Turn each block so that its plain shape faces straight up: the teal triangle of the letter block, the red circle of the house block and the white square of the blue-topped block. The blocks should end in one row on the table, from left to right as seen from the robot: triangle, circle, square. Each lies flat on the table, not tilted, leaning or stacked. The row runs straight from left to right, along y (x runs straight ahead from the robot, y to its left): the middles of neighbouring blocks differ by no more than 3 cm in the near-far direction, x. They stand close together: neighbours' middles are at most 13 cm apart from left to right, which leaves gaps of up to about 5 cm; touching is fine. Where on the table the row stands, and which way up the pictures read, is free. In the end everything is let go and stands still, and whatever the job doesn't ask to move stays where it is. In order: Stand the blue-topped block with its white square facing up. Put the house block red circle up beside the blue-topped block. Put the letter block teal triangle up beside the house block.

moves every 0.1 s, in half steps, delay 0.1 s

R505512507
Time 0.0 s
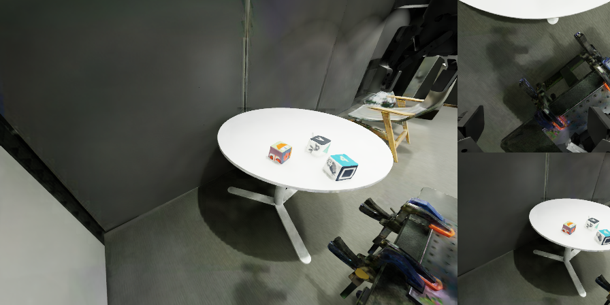C534 R590522333498600499600501490085

R509524514
R525558531506496500500
R534584545511494500500
R548612559517490500500
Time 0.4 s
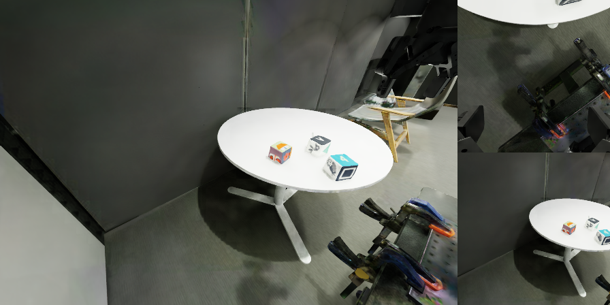C534 R593528337498600502600502492085

R550620564522490500500
R555626565523488500500
R552626564523488500500
R551624562521488499500
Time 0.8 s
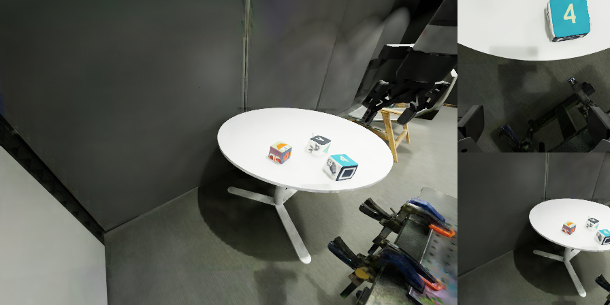C534 R602549349497599516600503499085

R549624563521490499500
R549620561519490499500
R547618557519490499500
R543606550516490498500
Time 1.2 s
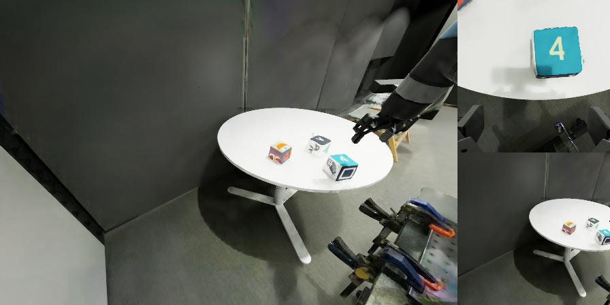C534 R611570362497595530600501506085

R538598543515492499500
R528570530506496500500
R519552516
R508524503
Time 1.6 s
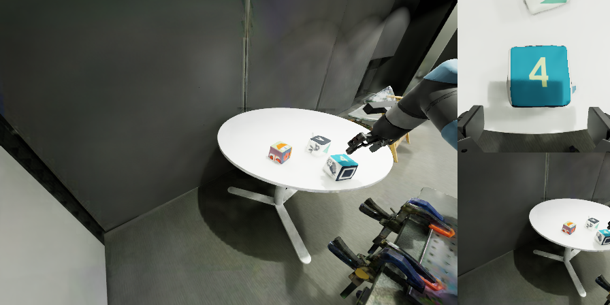C534 R617586370496593538599500511085

R504514499
R500504496
R500504496
R500504496
R500504496
R500502496
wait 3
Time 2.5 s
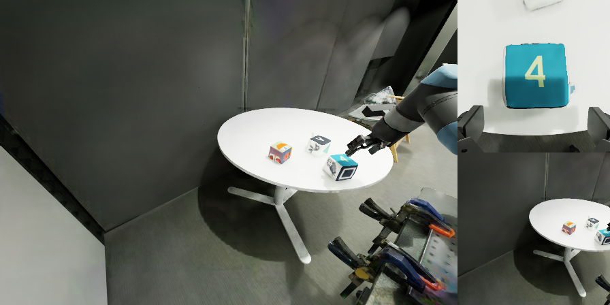C534 R618587370496593537599500511085

hold
R498520511
R496536523500502500500
R495552527
R497552527
R497558527
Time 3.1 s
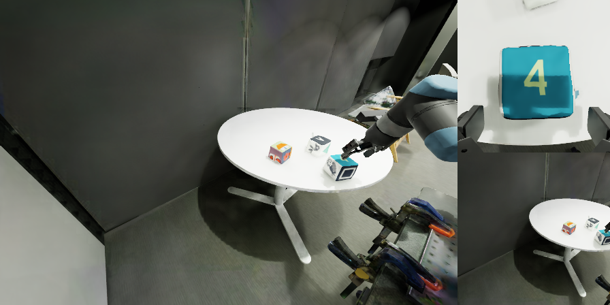C534 R617594373496593537600500510085

R496562529
R496560529
R497556527
R498538522
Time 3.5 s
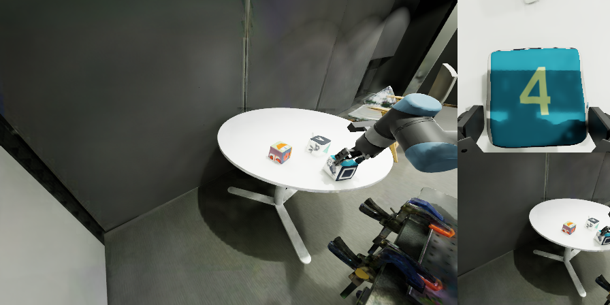C534 R617605378496593537600500510085

R497528516
R497510510502500499470
R498502505502500499470
R499494503502500499471
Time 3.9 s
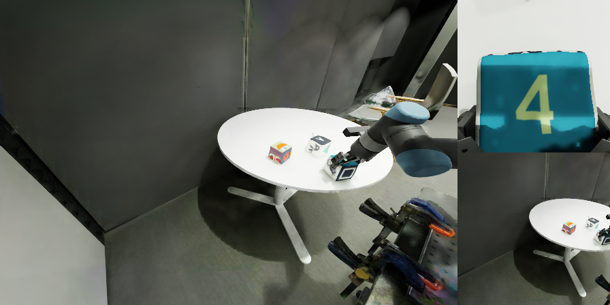C534 R617610380496593537600500510077

R499496503500500500485
R499498503500500500487
R499498503500500500487
R499498503502500499487
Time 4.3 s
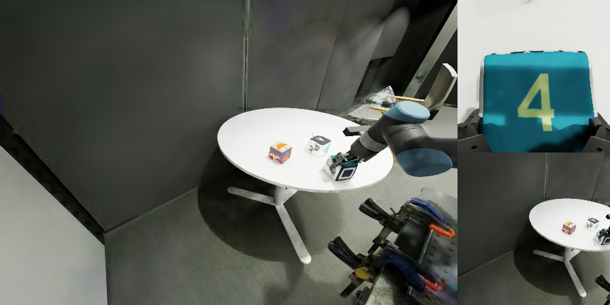C534 R617610380496593537600500510068

hold
hold
hold
hold
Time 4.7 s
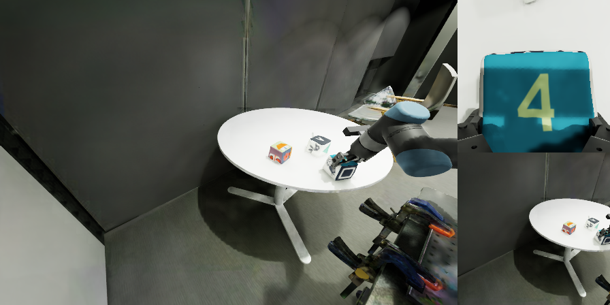C534 R617610380496593537600500510068

R500486500
R501470502
R512446510492506507490
R526434518485510516490
R545438534471520530490
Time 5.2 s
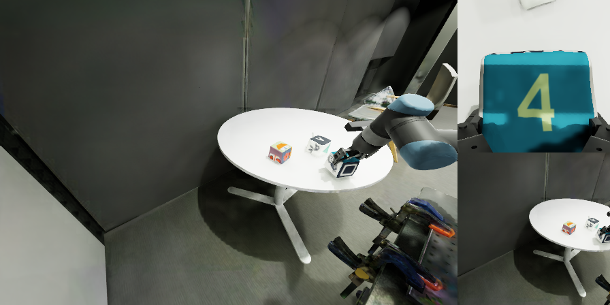C534 R618602381493594533600505506068

R557454543460526541490
R566470550446534548490
R569474551441536548490
R572482554434538546490
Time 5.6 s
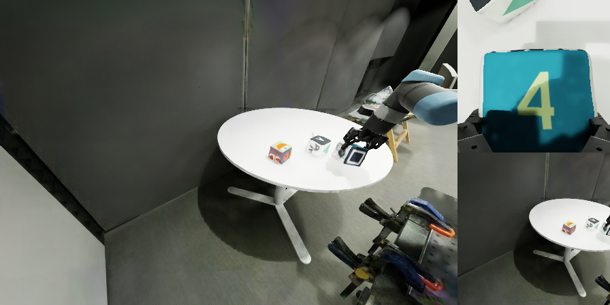C534 R627596388474596510595528486068

R572488554431538543490
R577494556423536540490
R576498554420534537490
R580502558417530534490
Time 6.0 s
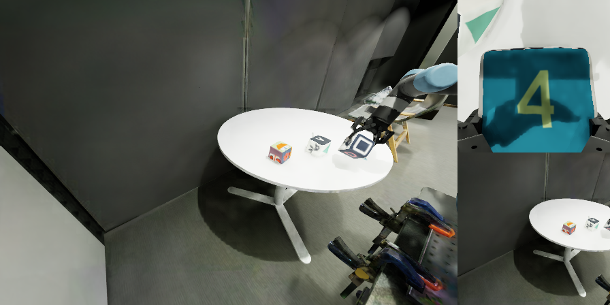C534 R640594398448582477579537450068

R578506558415528530490
R578522558416522526490
R576534554419518522490
R558560540444512515490
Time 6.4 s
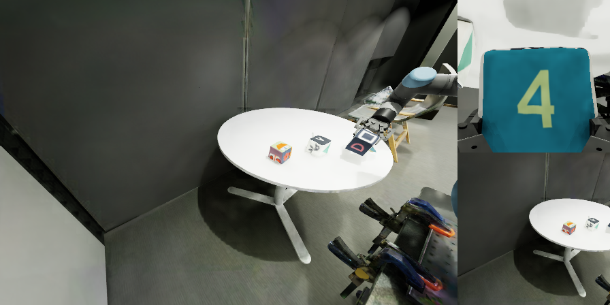C534 R654595408429550451563515424068

R540574526467506508490
R516570509490502502490
R508552503
R502526499500500500517
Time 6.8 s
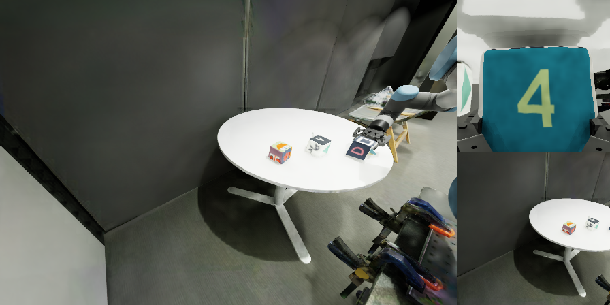C534 R660606413425536445560502420068

R504514499498500501517
R504504499498500501517
R502504499500500500509
hold
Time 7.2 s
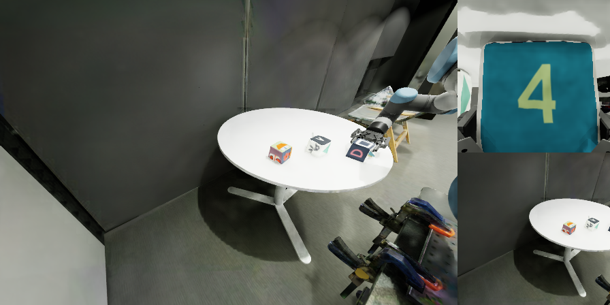C534 R660608413425536445560501420085

R502504499
hold
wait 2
R511496507
R520492514
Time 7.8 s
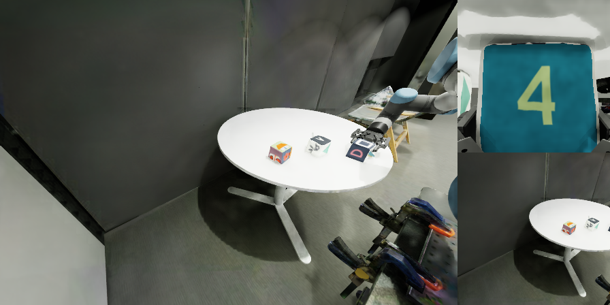C534 R661609413425536445560502420085

R542480531
R559474542
R548460548
R525452544502500499500
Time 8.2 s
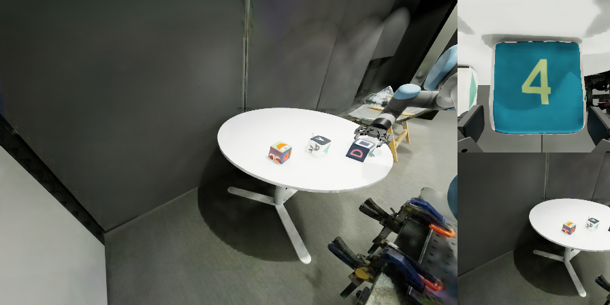C534 R668605418425536445560502420085

R468438534512494498500
R427432528519488495500
R387432517531476491500
R377436515540468487500
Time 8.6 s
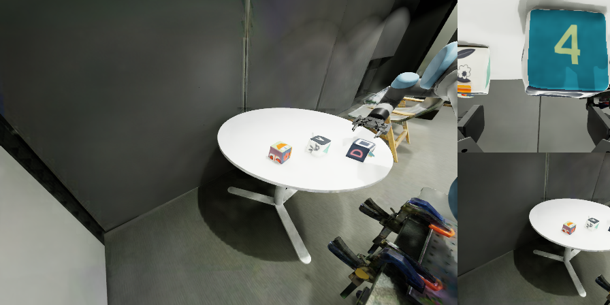C534 R662595424428542444564506423085

R368446507546458487500
R369450505544454487500
R366460502540448487500
R365464500537446486500
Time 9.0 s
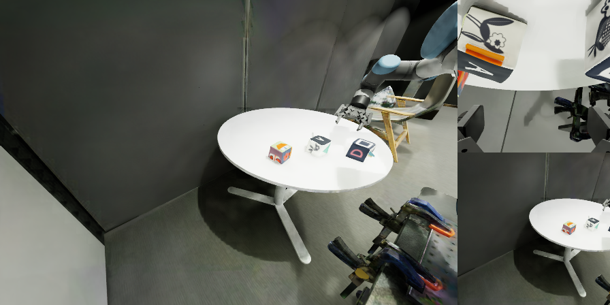C534 R636585426451564442584519450085

R363474499533444485500
R363478499528444485500
R363486499523442487500
R362490497520440486500
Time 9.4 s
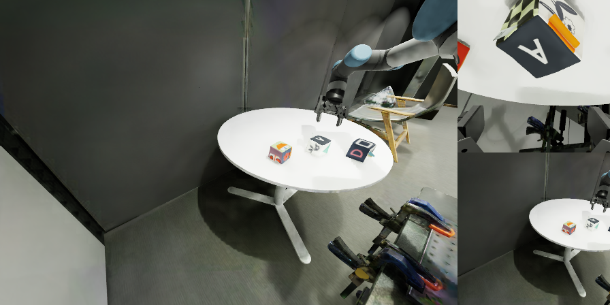C534 R614582426475577442597518481085

R362500497514438486500
R360506497511436485500
R363516499505436485500
R364520498503436484500
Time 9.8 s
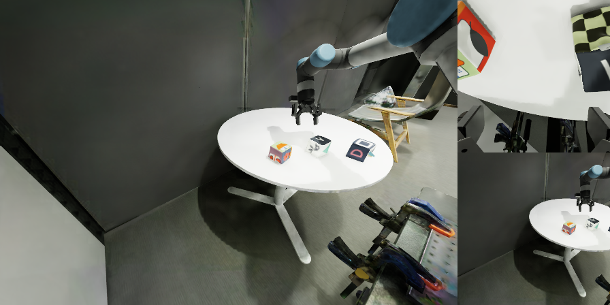C534 R590583425505583444597509522085

R364530498496444484500
R362536497494450485500
R377540497494466489500
R392538496495478493500
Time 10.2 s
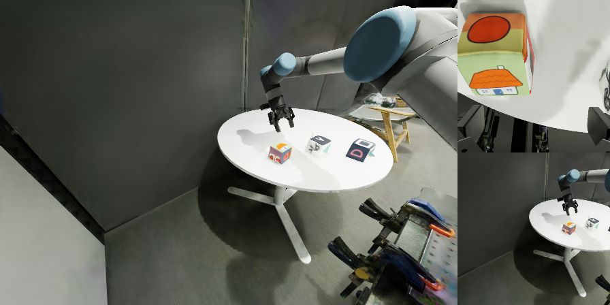C534 R562589425534580450583500556085

R426528498497492497500
R447520496
R478510498
R489504498
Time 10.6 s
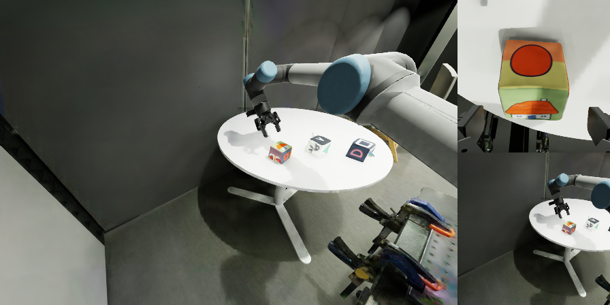C534 R553593424536578450581500559085

hold
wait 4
R502504499
R506510498
R511516496
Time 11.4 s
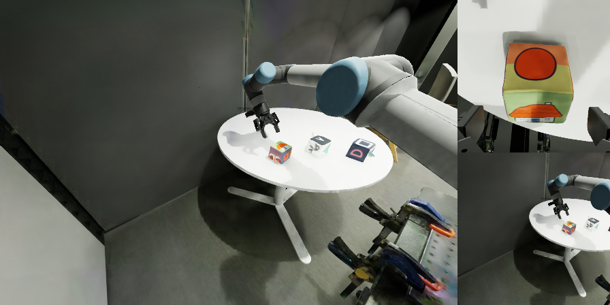C534 R552594424536578450581500559085

R514516492
R517522487
R517526483
R522534479
